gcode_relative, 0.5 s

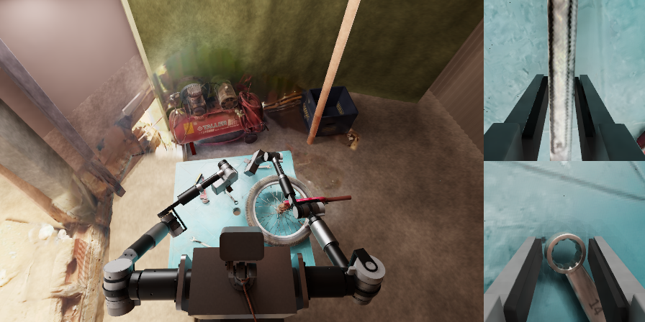R 744 -44 25, 33 35 -88, 88 -45 15, 24. L 555 84 65, 0 0 -100, -64 77 0, 14. Camera -130 6 1438, 55 -1 -84, -1 -100 0

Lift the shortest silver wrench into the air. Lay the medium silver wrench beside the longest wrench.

T1 G91 G1 X-1.6 Y-5.0 Z28.8 A0.0 B0.0 C0.0 S0.0
T2 G91 G1 X-17.0 Y2.6 Z25.0 A0.0 B0.0 C0.0 S0.0
